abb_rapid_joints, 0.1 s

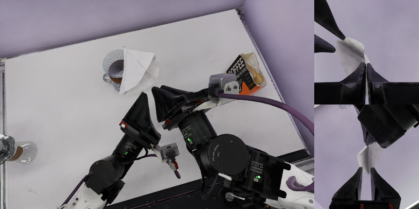R joints 55 68 62 6 44 30, 302 -55 378, 98 19 2, -17 85 50, 16. L joints -51 88 39 67 0 100, 312 -17 321, 61 -73 30, 32 -12 -94, 1. Camera 138 -3 781, 31 -8 -95, -25 -97 0
T_ROB_R: MoveAbsJ [54.5,68.1,61.8,5.8,43.9,30.2], vmax, fine, tool0;
T_ROB_R: g_MoveTo 16.2;
T_ROB_L: MoveAbsJ [-51.0,88.4,38.6,67.2,-0.4,99.8], vmax, fine, tool0;
T_ROB_L: g_MoveTo 0.6;

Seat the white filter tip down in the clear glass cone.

T_ROB_R: MoveAbsJ [53.8,69.1,60.7,9.7,43.1,29.4], vmax, fine, tool0;
T_ROB_R: g_MoveTo 4.9;
T_ROB_L: g_MoveTo 0.0;
